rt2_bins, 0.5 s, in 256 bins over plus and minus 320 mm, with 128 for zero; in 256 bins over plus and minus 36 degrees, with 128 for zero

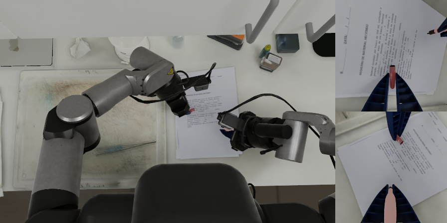R 261 -185 47, 19 46 -87, 92 -40 -1, 8. L 330 -65 19, -30 -38 -87, -87 -27 41, 12. Camera 129 4 1120, 18 0 -98, -2 -100 0

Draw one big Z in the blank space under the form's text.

0 128 121 128 128 128 128 255 128 128 129 127 128 128 255
